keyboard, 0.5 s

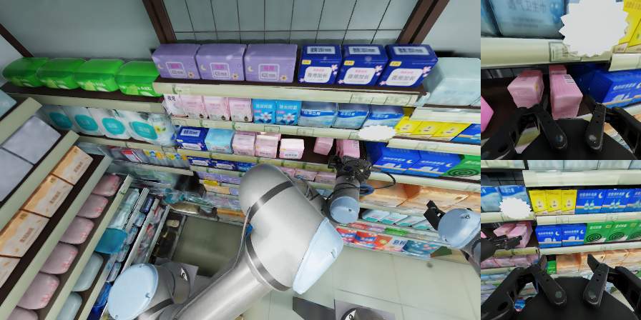R 568 617 199, 26 42 87, 96 0 -29, 87. L 384 689 443, 42 31 85, 90 -4 -43, 80. Camera 764, -8 83 55, 100 10 0

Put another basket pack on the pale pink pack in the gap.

L> a5 r4 s11 x1
